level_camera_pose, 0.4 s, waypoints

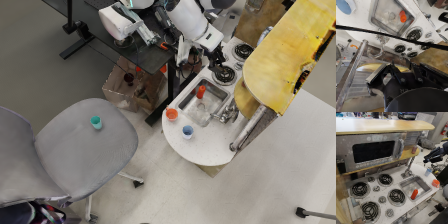R 213 666 545, 57 82 -3, 10 -4 99, 46. Camera 934, 0 89 45, 100 0 0
R553667386557582497510496599046

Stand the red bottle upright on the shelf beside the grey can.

R540707395560576525467495594046
